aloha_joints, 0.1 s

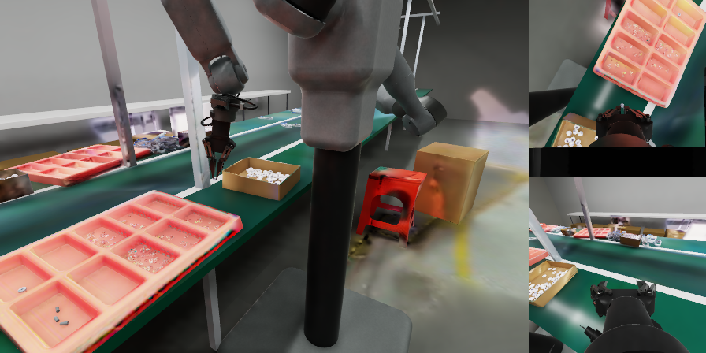R joints 84 -75 -86 116 4 -30 -78, 297 -453 160, 76 30 -58, 36 -93 -1, 89. L joints 117 66 -49 -135 65 -24 31, 285 196 94, 15 10 -98, 86 48 18, 10. Camera -252 745 379, 51 -78 -36, -84 -55 -1
[2.048, 1.145, -0.849, -2.350, 1.134, -0.423, 0.546, 0.12, 1.462, -1.302, -1.501, 2.031, 0.062, -0.527, -1.368, 1.00]

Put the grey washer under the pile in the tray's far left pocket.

[2.011, 1.065, -0.762, -2.359, 1.135, -0.390, 0.566, 0.00, 1.462, -1.302, -1.501, 2.031, 0.062, -0.527, -1.368, 1.00]
